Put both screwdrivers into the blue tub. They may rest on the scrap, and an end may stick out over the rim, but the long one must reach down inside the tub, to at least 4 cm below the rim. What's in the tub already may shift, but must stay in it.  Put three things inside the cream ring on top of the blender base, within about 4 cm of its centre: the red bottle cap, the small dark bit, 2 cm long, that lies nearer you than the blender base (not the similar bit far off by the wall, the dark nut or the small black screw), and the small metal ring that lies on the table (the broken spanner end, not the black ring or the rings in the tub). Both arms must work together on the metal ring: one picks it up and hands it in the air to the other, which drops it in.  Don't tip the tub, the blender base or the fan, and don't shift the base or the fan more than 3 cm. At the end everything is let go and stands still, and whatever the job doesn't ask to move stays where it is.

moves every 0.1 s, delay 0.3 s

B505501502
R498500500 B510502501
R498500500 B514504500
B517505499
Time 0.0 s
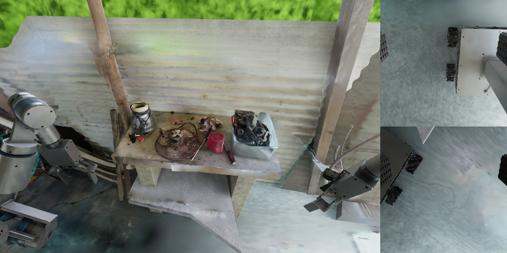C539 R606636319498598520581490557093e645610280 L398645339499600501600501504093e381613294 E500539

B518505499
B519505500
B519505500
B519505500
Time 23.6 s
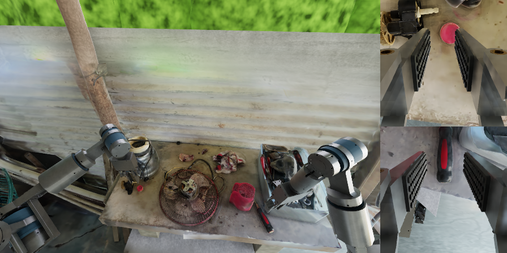C539 R579665325507598518597489522036e610634274 L431681365499599513600501502023e383615298 E500539

R502517499500500500508 L504514501500501500521
R504531498499500499506 L506524501500500500513
R506543498 L507531501
R507548497 L505529500
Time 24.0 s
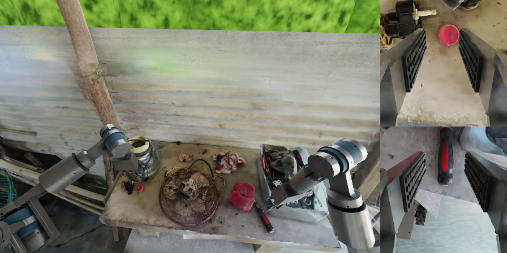C539 R579668325506598519597490521042e611635270 L432684366499599514600500501042e384616298 E500539

R506549497 L502525500
R505541498 L500519499
R504533499e511501483 L500514499
R503523499e508500490 L500507500
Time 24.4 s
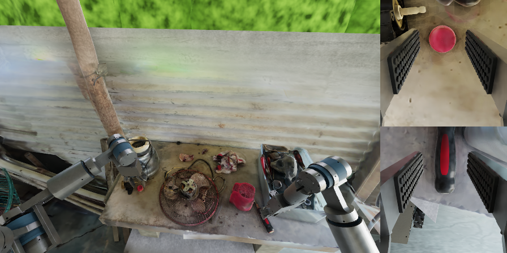C539 R581687325507598518597489521043e615638259 L434695366500599514600500501043e386618296 E500539

R503517499 L500502500
R501509499
R500502499
hold
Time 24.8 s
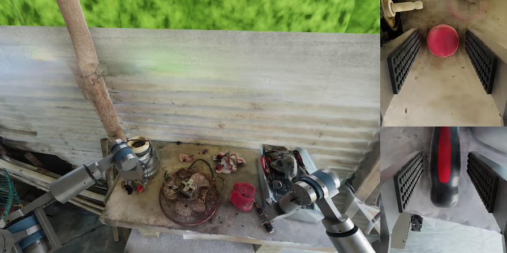C539 R583697325507598518597489521043e618639253 L434699366499599514600500501043e386620295 E500539

hold
R501500500500500500460 L500500500500501500460
R500500500500500500460 L501500500500501500460
R500500500500500500470 L501500500500500500471
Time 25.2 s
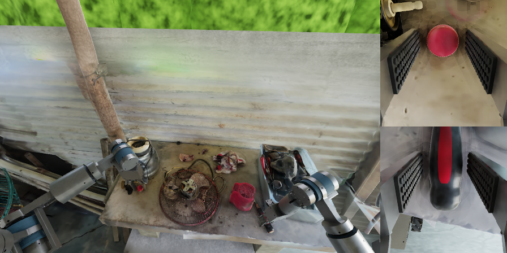C539 R583698325507598518597489521043e619639252 L434699366499599514600500501043e386620295 E500539

R500500500500500500471 L500501500500500500474
R500500500500500500471 L500500500500500500474
L500500500500500500474
hold
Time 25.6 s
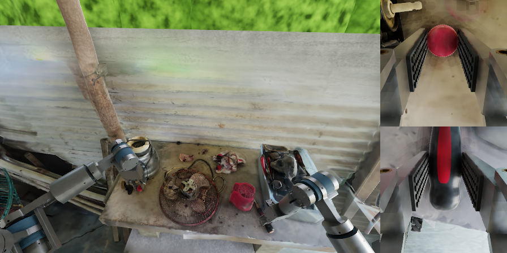C539 R583698325507598518597489521030e618639253 L434699366499599514600501501028e386619295 E500539

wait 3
R498491498500503500490 L500495500
R496481497500507500490 L500489500
R493471495500509500490 L500480502
R491463494500511500490 L500473503
R490454492500512500490 L500465505502500500490
R490446494501512500490 L500460507
R496442500501507500490 L499459510502500500490
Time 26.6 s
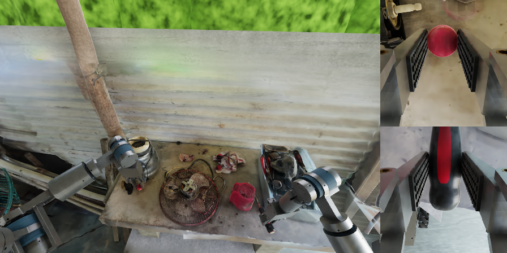C539 R580688322510598516599489508030e613639259 L435692366500599513600500500028e386617297 E500539

R502440505 L498458511
R513443515501500502490 L498458513503500500490
R521447523501499503490e517467546 L499459515504500500490
R531457530502500504490e531467535 L499460516503500500490
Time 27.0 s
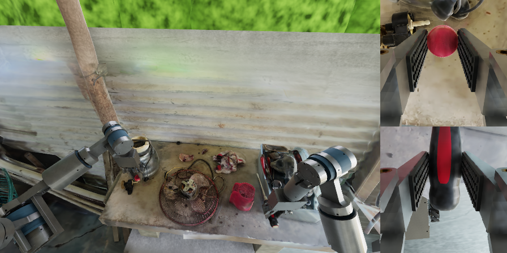C539 R579664321512598515599488497030e607633275 L434675370499599516600501500028e386612301 E500539

R538466535503499505490 L499460517503500499490
R542480539502499505490 L498461519504500499490
R545490542502500505490 L497462522505500500490
R545497540502500505490 L497467526506500500490
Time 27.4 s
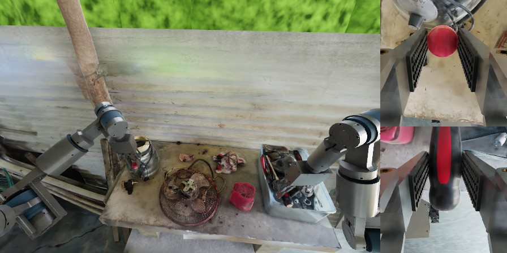C539 R591645332506598517600495499030e614622289 L433657376500598521600500501028e386604307 E500539

R546499541502500505490e538483494 L497470530506500500490
R545499540502500505490e534481496 L496483534506500500490
R547498542502499506490 L496493537507500500490
R546501541502499506490 L497511525504500500490
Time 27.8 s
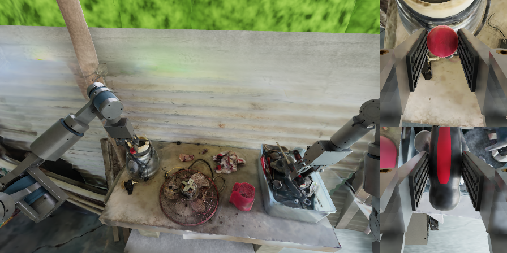C539 R607643348499598519600501500030e626616290 L432645385500596527600500501028e387597311 E500539

R545503540502500505490 L500524514
R542515538502500505490 L500526509e506511496
R537527535502500505490 L500522507
R525534523501501503490 L501519506
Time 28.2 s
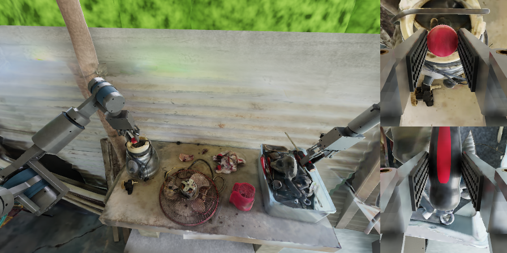C539 R629644368489597522599511503030e637608290 L430646398500594535600499501028e388594313 E500539

R513536512 L500516506
R505535504 L500512505
R501531500 L500510503
R500527500 L501506501
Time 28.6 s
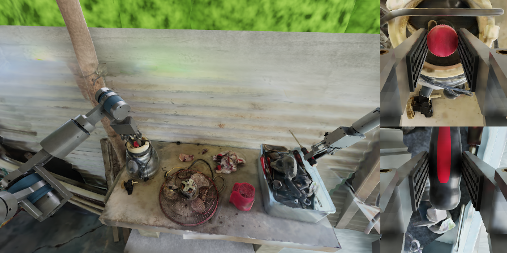C539 R641656379485596525599515502030e639606290 L430654401500594535600499501028e389598311 E500539

R500524500
R500519500
R499516499
R499509500
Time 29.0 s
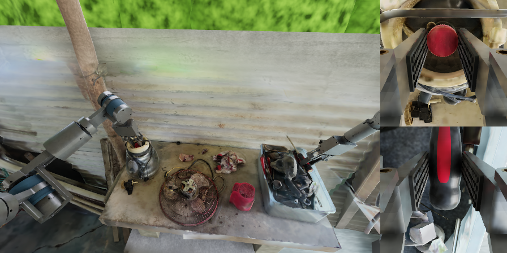C539 R641668379486596525599514502030e639609287 L431656402500594534600499501028e389598311 E500539

R500503500
hold
hold
hold
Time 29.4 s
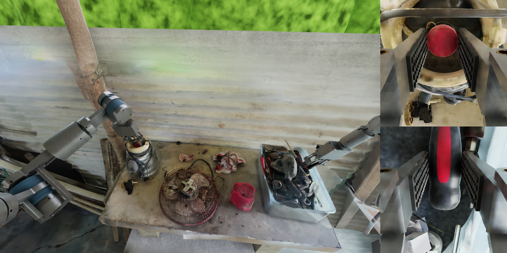C539 R641673378485596524599514502030e638611286 L431656402500594534600499501028e389598311 E500539

R500500500500499500514 L500500500500500500514
R500500500500499500509 L500500500500500500509
R500499500500500501507 L500500500500500500508
hold
hold
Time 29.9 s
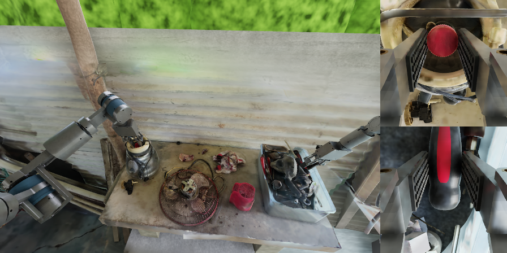C539 R641673378485596524599514503037e638611286 L431656402500594534600499501035e389598311 E500539

hold
R500490500 L500496499
R500480500 L500491497
R500462500 L500483494
R499449500 L499477492
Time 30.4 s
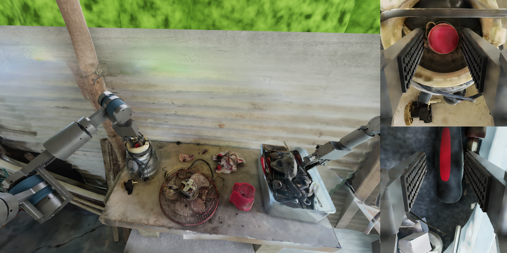C539 R640672378484596524599515503037e638610287 L431656402500594535600499501035e389598311 E500539

R487447500500499499500 L499477492
R474451499498499499500 L500480493500499500500
R457470497496499498500 L500485495
R444485497496500496500 L500489497
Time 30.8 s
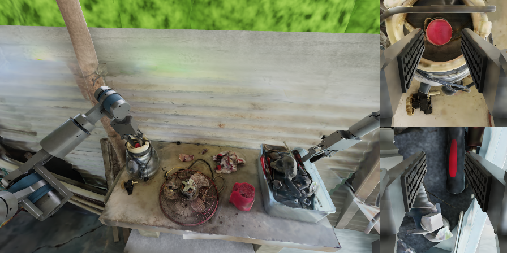C539 R639655378484596524599515503037e638605291 L432649399501594534600499499035e389597312 E500539

R440494496495499496500 L500495498
R438498496495499497500
R439500496495499497500e456503519
R438502496495499496500e451501518
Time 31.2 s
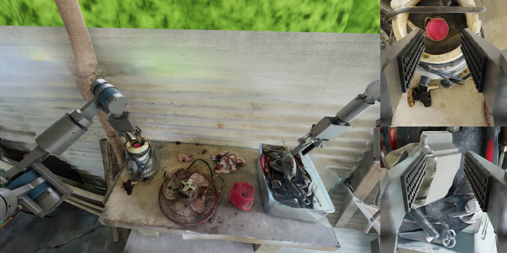C539 R617644377489598517599511502037e628602300 L432644397500594534600500500035e389595313 E500539

R440511496495500497500
R443521496495499497500
R452535496495499497500
R461544497496499498500
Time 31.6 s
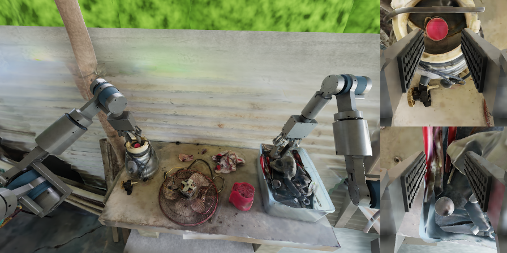C539 R595645375493599511600507502037e613603306 L432643397500594534600500500035e389595313 E500539

R465551496497500498500
R467552496497500498500e471517489
R471547496497499498500e472513491
R474540497498499499500
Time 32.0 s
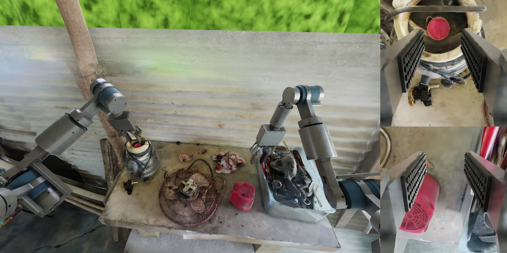C539 R575660375497600505600503502037e599607307 L432643397500594534600500500035e389595313 E500539

R482529498498500499500
R488519498
R494509500
R498502500
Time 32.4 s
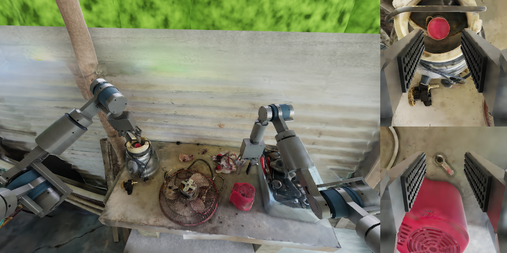C539 R563680373500600501600500502037e589612303 L432643397500594534600500500035e389595313 E500539

R500501500
hold
hold
R500504498500495500495
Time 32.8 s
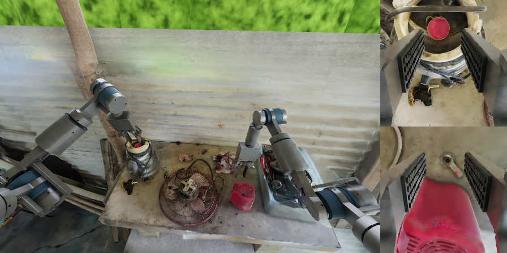C539 R562682373500600501600500502037e588613303 L432643397500594534600500500035e389595313 E500539

R501509497500489500495
R501518496499481500500
R502524495499476500500
R501528495500481500500
R501532496500487500500
R501527497500494500500
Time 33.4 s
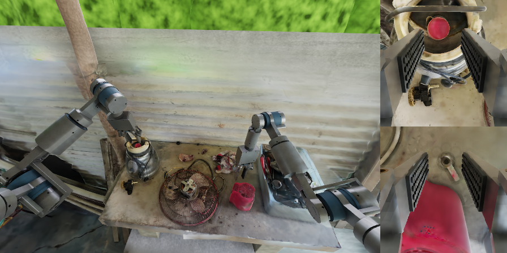C539 R562688372500600500596500529033e589614301 L432643397500594534600500500035e389595313 E500539

R500519499
R500510500
R500503499
hold
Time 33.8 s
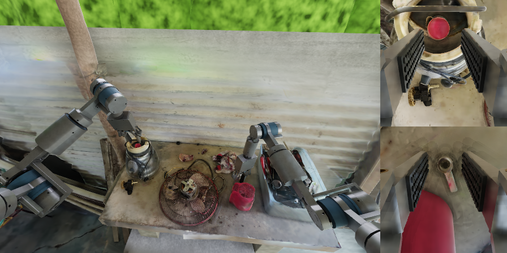C539 R563698371500600501592500540033e590617299 L432643397500594534600500500035e389595313 E500539

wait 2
R500501500
R500502500
R500503500
R500503500
R500500500
hold
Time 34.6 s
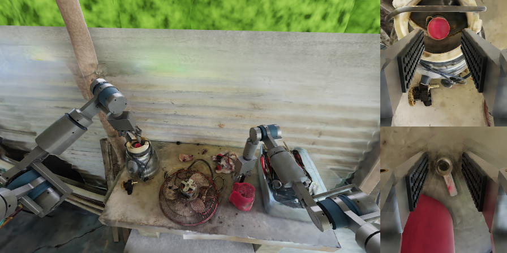C539 R563700371500600501592500540033e590618299 L432643397500594534600500500035e389595313 E500539

hold
hold
R500499500
R500498500
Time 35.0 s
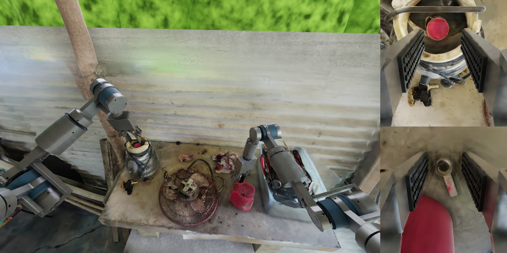C539 R563700371500600501592500540033e590618299 L432643397500594534600500500035e389595313 E500539

hold
R501500500500500500468
R500500499500500500468
R499500499500500500481
R500501500500500500486
R500501500500500500486
R500500500500500500486
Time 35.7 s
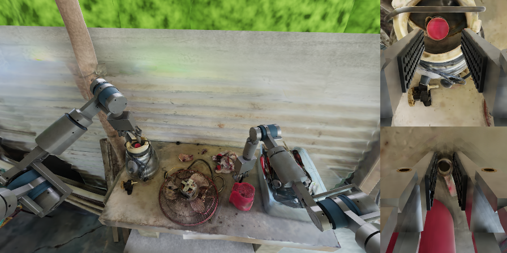C539 R562700371500600501592500540015e590618299 L432643397500594534600500500035e389595313 E500539

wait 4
R500489500 L504499497500501498500
R500479500 L509498494500501495500
R500461501 L517495488501502490500
R500447501 L523494483502503487500
R494442500498505502490 L527494479502503484500
R488440501497510504490 L532492476502504482500
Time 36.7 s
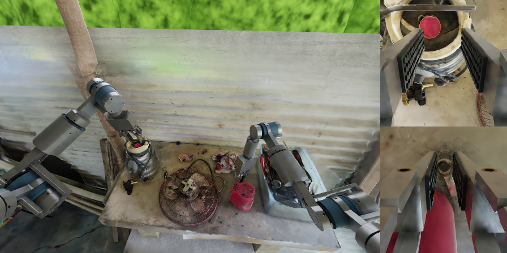C539 R563692370501600500592500540015e590615300 L436641394509593535600491498035e388598311 E500539

R474451503494521507490 L534492474502505481500
R462466503491531510490 L534492474502504481500
R456476503490533512490 L534492474502504480500
R458484503491533512490 L533492475501505480500
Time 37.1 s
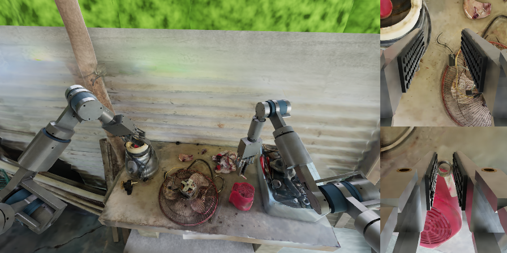C539 R559670370496600496596505527015e588608306 L448638386531588537595470493035e384607304 E500539

R457486503490533512490e483493500 L535492475501505480500
R459486503490533511490e483498497 L535494475502504481500
R457485503490533512490 L535499482502503484500e517528469
R457487503490533512490 L535503487501503487500e521523474
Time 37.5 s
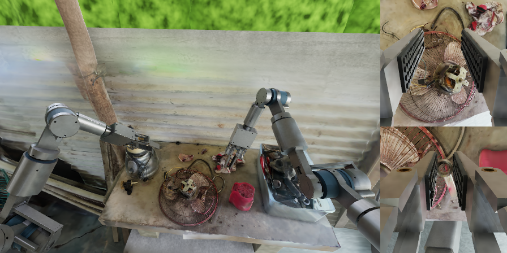C539 R541660372475596490594522474015e581600310 L462634375557573536581443486035e384620292 E500539

R457487503490534512490 L529507495500502491500
R457487502491533512490 L523510501500501496500
R458487502491533512490 L516509503
R458487502490533512490 L510507503
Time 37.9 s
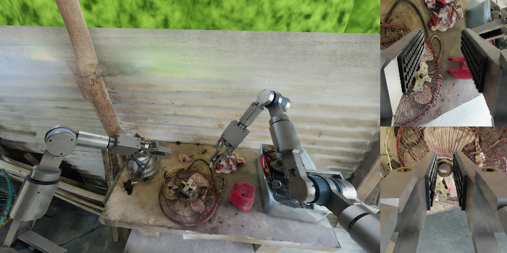C539 R521653374452588496557528423015e573603306 L477634369575557534565427480035e390630281 E500539

R462488502492529511490 L504503503
R466490502493526510490e485519476
R476494501494518507490e496515485
R484496501497512504490
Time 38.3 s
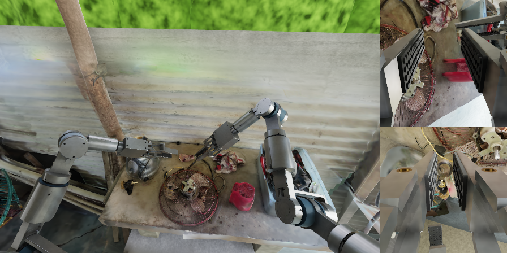C539 R503647375439578512509522403015e564611296 L482637370575556534564426480035e393632280 E500539

R492498500499506502490
R497500499e502502499
Re505501502
hold
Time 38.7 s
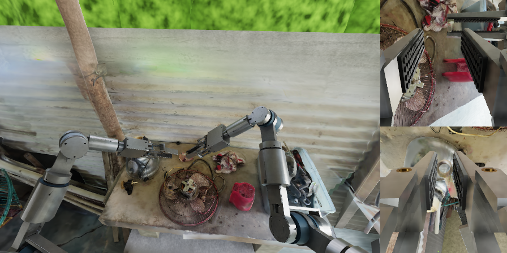C539 R495645376437574521487516402015e560615291 L482637370575556534564426480035e393632280 E500539

hold
hold
L506502502
L512503505
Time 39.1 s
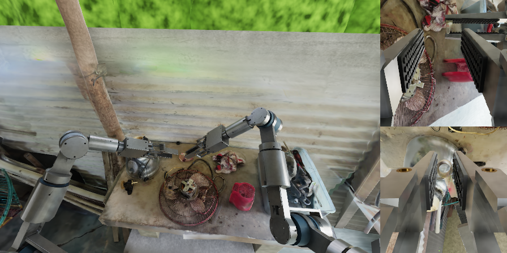C539 R496645376437574521487517402015e560616290 L482637370575556534564426480035e394632280 E500539

L515505506
L514507506
L512507505
L510506505
L506504503
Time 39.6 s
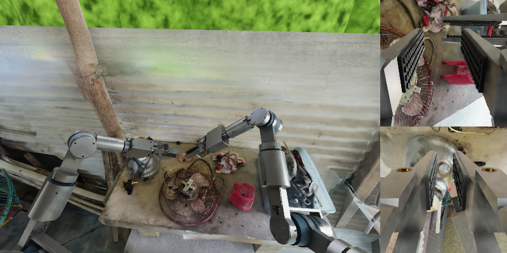C539 R496645376437574521487517402015e560616290 L488639372575556534564426480035e396631281 E500539

L502501501
hold
hold
L500501500500500500465
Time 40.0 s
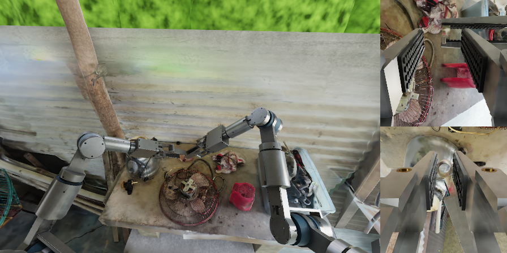C539 R496645376437574521487517402015e560616290 L490641373575556534564426481035e398631282 E500539

L500500500500500500465
L500500500500500500479
hold
hold
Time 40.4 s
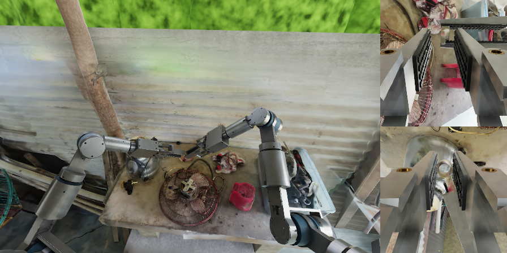C539 R496645376437574521487517402015e560616290 L490641373575556534564426480012e398631282 E500539

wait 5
R500500500500500500520
R500500500500500500520
R500500500500500500517
hold
hold
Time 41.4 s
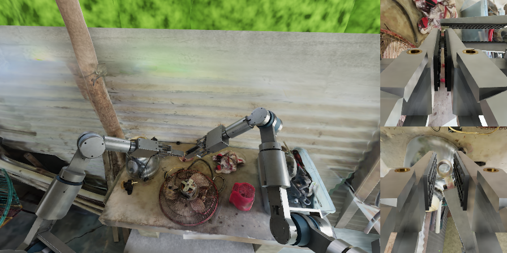C539 R496645376437574521487517402030e560616290 L490641373575556534564426480003e398631282 E500539

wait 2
R504497499 L492496498500499501499
R508495499 L484492496
R515493497 L467492503502496510498
R520491495e521505506 L453492510503493518498
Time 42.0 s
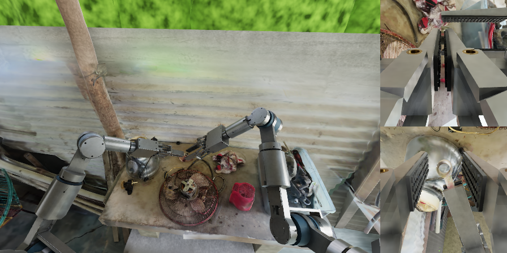C539 R496645376437574521487517402032e561616290 L490640373575556535564426480003e397631282 E500539

R525489493e526507507 L446494516505492523498
R532488491 L443496520506491527498
R530490490 L443496521506491527498
R527491490 L443495521505491527498
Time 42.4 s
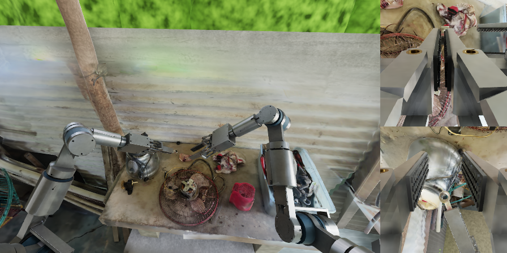C539 R504641374437574521487517402032e566618291 L472637376558570543581443484003e393626288 E500539

R522493492 L443497522505490527498
R519495493e517503502 L444498523505491526498
R514496495e515503502 L461512525504494518498
R510498497 L480525526502497510498e502502499
